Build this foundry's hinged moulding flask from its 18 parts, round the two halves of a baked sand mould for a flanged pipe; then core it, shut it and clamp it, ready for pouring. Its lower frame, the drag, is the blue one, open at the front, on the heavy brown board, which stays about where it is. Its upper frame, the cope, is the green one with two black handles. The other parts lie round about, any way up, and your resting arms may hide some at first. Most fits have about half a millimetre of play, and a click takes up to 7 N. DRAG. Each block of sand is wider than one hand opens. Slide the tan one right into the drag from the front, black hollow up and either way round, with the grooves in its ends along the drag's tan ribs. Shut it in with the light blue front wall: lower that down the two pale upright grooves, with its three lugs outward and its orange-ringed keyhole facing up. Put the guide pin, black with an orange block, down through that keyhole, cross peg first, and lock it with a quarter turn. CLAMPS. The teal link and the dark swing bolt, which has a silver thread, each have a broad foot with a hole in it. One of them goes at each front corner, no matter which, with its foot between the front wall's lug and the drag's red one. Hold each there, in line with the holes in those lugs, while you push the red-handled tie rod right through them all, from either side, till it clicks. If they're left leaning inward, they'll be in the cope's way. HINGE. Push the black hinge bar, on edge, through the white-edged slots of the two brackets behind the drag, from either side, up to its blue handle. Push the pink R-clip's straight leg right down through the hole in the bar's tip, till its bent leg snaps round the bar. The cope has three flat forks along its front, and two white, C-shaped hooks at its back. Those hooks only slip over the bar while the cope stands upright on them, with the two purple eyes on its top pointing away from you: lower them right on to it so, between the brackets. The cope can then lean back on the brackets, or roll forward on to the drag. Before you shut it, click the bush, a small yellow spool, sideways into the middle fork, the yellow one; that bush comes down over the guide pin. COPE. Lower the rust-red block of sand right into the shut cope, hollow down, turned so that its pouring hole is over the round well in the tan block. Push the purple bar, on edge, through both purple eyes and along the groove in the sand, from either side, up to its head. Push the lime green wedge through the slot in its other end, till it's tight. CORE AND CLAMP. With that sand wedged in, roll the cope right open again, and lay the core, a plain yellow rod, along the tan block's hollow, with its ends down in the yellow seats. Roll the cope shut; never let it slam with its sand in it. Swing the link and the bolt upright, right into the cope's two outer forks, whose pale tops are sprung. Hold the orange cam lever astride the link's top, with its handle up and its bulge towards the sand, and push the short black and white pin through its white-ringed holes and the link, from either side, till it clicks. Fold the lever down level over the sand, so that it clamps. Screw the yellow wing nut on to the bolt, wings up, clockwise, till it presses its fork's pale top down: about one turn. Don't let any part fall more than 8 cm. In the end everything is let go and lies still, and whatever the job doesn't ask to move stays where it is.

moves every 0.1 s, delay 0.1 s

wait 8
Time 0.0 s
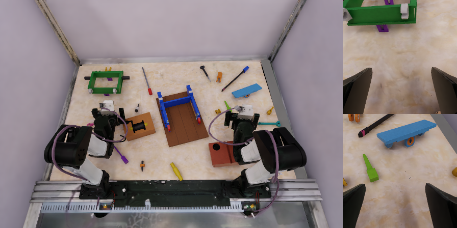C560 R572721375525516595596488477087 L417723380487516598598513511087

L506494493495498498462
L513489486491496496462
L520482478486494494472
L520480475483491492500
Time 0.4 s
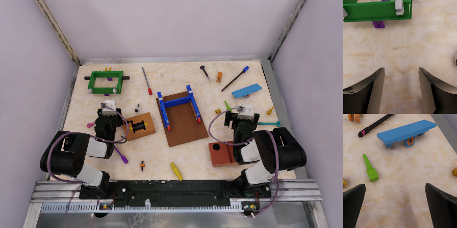C560 R572721375525516595596488477087 L421721377488520597599512510049

L516492472477488492500
L513506466472486493500
L511516461469485495500
L510517459470485495500
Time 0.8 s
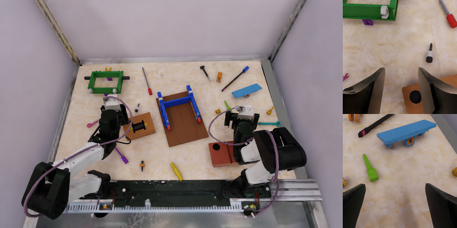C560 R572721375525516595596488477087 L431712372487533593599504512049

L508513462474484495500
L505510466478485496500
L503508471482486497500
L501508476485488498500
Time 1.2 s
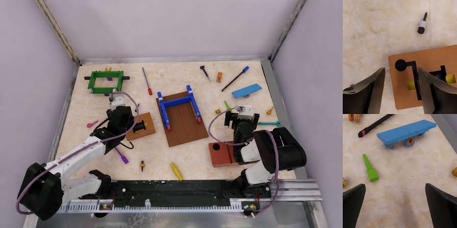C560 R572721375525516595596488477087 L437715363483556581598502519049

L500506481489489498500
L499502486492491498500
L500499491494492499500
L501497493496493499500
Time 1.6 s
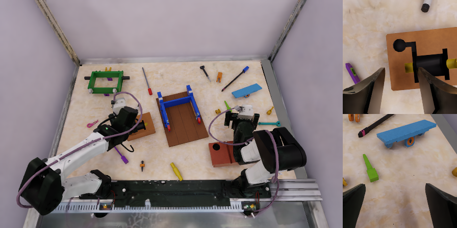C560 R572721375525516595596488477087 L439718357480566572597503525049

L503496495496494499500
L503496494497494499500
L501495497498494499500
L500494499499495500500
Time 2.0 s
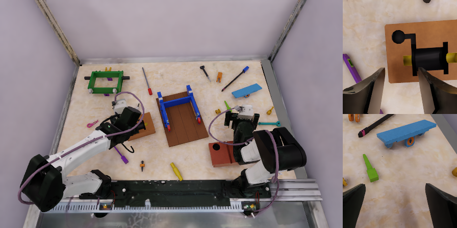C560 R572721375525516595596488477087 L441719354479571567596502528049

L498493501500496501500
L498493502501497501500
L498492503
L498492503
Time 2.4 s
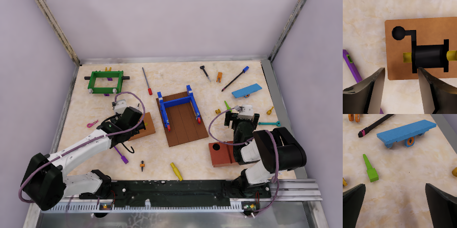C560 R572721375525516595596488477087 L441720353478572566595502530049

L498492503
L498495503
L498498501
hold
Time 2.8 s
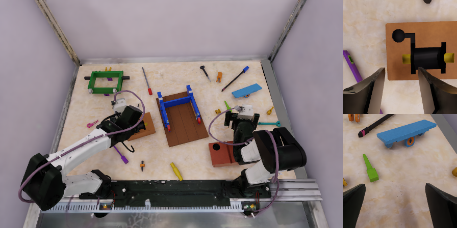C560 R572721375525516595596488477087 L441718354476571567595502531049

hold
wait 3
L498505503
L497509506
L496511508
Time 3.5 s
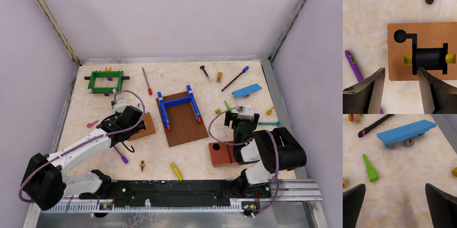C560 R572721375525516595596488477087 L440718354475570567595503532049

L496511507
L496512505
L497514503
L497516503
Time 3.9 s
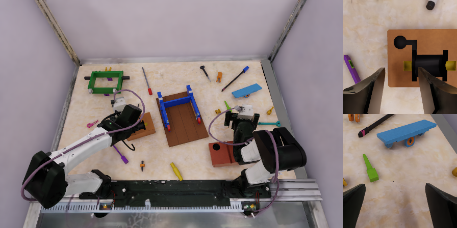C560 R572721375525516595596488477087 L440719357475569567594502533049

L497517503
L497517503
L498514502
L500511500498502499500
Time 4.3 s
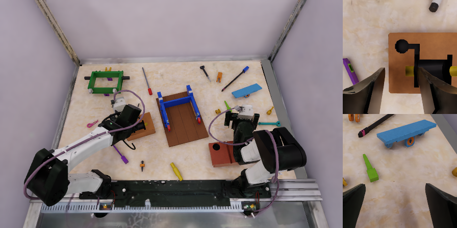C560 R572721375525516595596488477087 L438721358474569567594503534049

L501509499498502499500
L501509498498503499500
L501507499
L501507499
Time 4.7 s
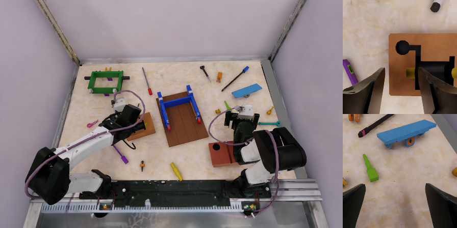C560 R572721375525516595596488477087 L438722358474570567594504534049

L500506498
L500505498
L500502499
hold
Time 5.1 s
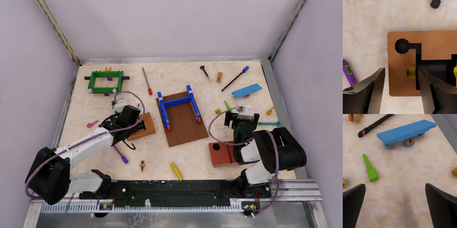C560 R572721375525516595596488477087 L438724358476571566595503531049

hold
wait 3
L499501500
L498502501
L498503501
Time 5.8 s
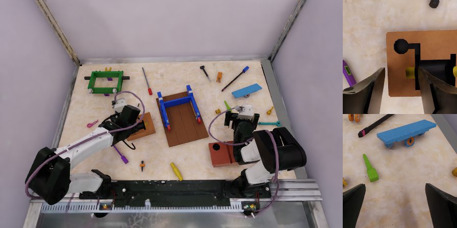C560 R572721375525516595596488477087 L438724358476571566595503531049

L499503502
L500504503
L501504503
L500505503
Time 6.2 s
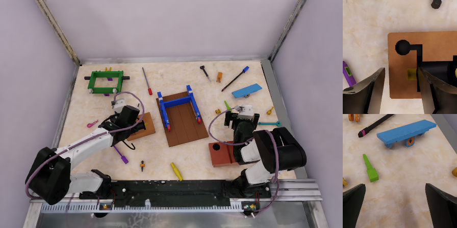C560 R572721375525516595596488477087 L438725358476570567595503531049

L500506502
L500508503
L500510503
L500508503
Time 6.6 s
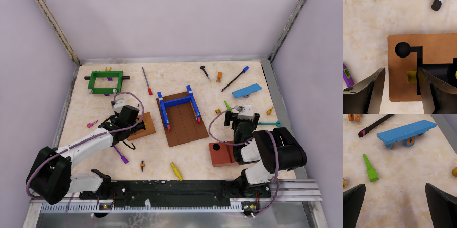C560 R572721375525516595596488477087 L438726359476570567595502532049

L500506502
L501503502
L501503501
L501503501
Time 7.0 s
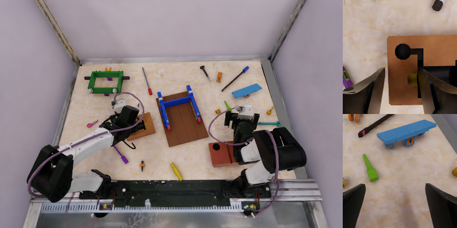C560 R572721375525516595596488477087 L437727360476570567595502531049

L501503500
L500502500
hold
hold
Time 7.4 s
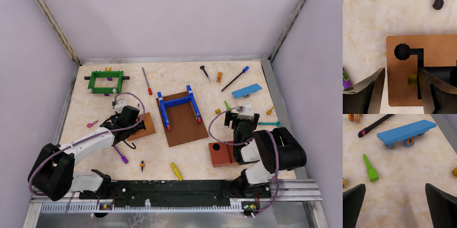C560 R572721375525516595596488477087 L438728360476571567595503531049

hold
L500500500500499500460
L500500500500499500460
L500500500500499501460
L500500500500499501460
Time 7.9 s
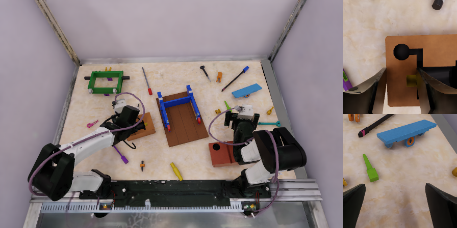C560 R572721375525516595596488477087 L438728360476571567595503531042

L500500500500499500460
L500493500
L500487500
L500476500
L501465500
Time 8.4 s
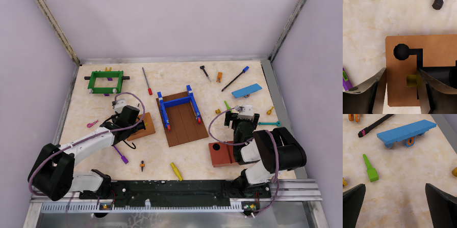C560 R572721375525516595596488477087 L438727360476571566595503531042

L501467501
L503471504504500499490
L504477505506500498490
L504480507506500497490
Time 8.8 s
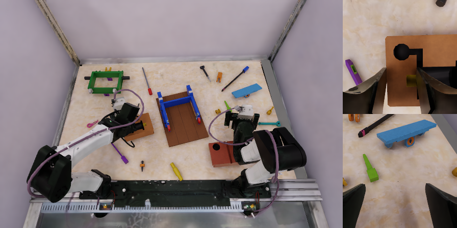C560 R572721375525516595596488477087 L436724358474574562595508531042

L505479509507500497490
L505479510507500497490
L506480510507500497490
L505484509506500497490
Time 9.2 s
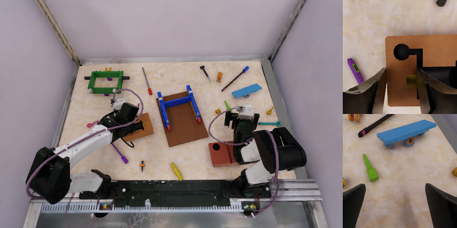C560 R572721375525516595596488477087 L437722358474573564595506531042

L502492505503500499490
L500498502
L500500501
hold
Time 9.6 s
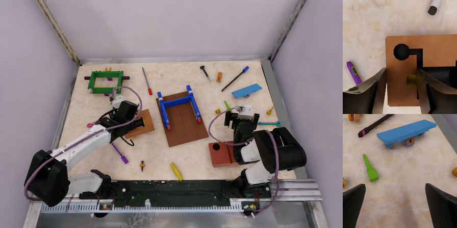C560 R572721375525516595596488477087 L437719359476571566595503531042

L513485498
L527470495
L539467492
L540476489499499499490
L529493484496496502490
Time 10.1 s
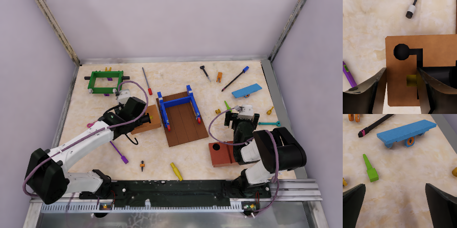C560 R572721375525516595596488477087 L449708360481568571597500526042

L524506481494495504490
L526507482495495504490
L528506485497495503490
L530504486498495502490
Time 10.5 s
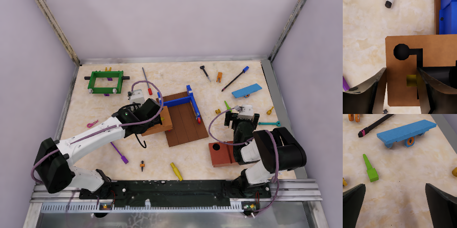C560 R572721375525516595596488477087 L463706355482570569597501524042

L531504487499495502490
L528505488499495503490
L529506488499495503490
L529507488499495504490
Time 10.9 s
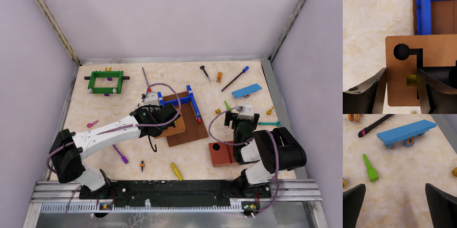C560 R572721375525516595596488477087 L475705352484571569597500523042

L526507489499495504490
L526512489499496505490
L525516489499496505490
L515516492500496506490
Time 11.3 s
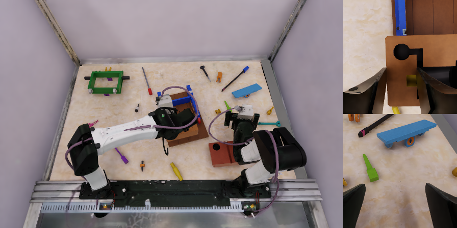C560 R572721375525516595596488477087 L489706349485571568597499523042

L511521493500496505490
L505522494500496505490
L501519497501496505490
L501519498501497505490
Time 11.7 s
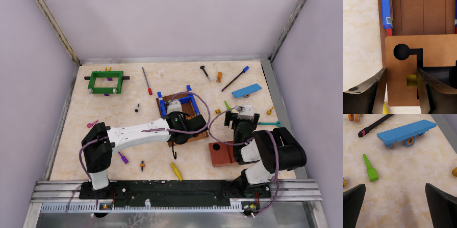C560 R572721375525516595596488477087 L497712347484572567597500524042

L500518499501497505490
L500517500501497504490
L500516501502497503490
L498513501502498503490
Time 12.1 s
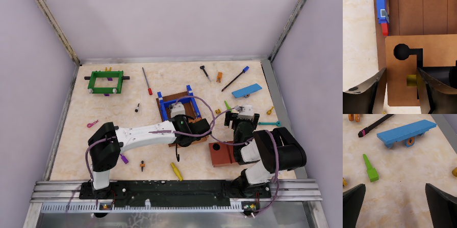C560 R572721375525516595596488477087 L498716346483572567597501524042

L496512501502498503490
L494513502502498504490
L492516502501497505490
L490519501501497505490
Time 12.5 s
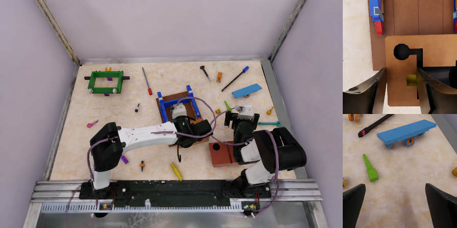C560 R572721375525516595596488477087 L501717346484572568597499524042

L489519500501498506490
L488515500501498505490
L486514499501498506490
L485514499500498507490
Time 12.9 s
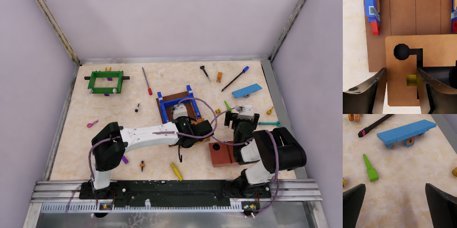C560 R572721375525516595596488477087 L502718347485572568597497524042

L484514499500498507490
L484514498500498507490
L486513498500498507490
L490509499500498505490
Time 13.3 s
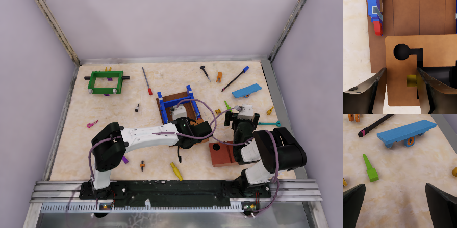C560 R572721375525516595596488477087 L500720346483571568597500525042

L494504500500499503490
L495500499
L496498499
L497498499
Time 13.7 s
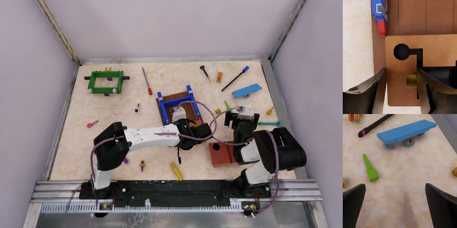C560 R572721375525516595596488477087 L499722346480571568596503526042

L498498499
L499498500
L500498500
L500498500
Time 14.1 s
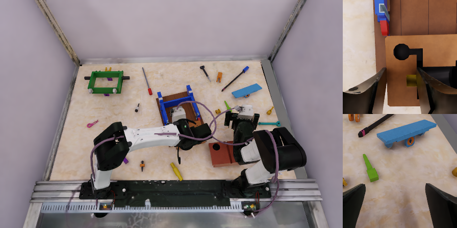C560 R572721375525516595596488477087 L498722346479571567596504526042

L500498500
L500498500
L500498500
L501497500
L501497500
L501497500
L500500501
L499503502
L499503503
L501504502
L504504503
L503503503
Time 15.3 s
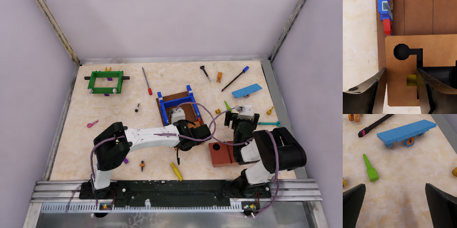C560 R572721375525516595596488477087 L497724346478571567596505526042

L503503503
L503502503
L502502503
L502502503
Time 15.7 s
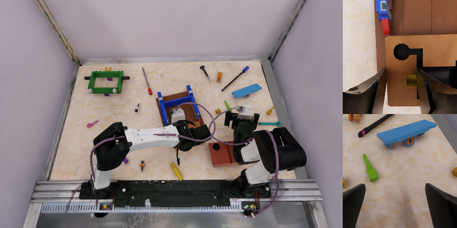C560 R572721375525516595596488477087 L497724346479571568596504526042

L502502503
L502501502
L501501502
hold
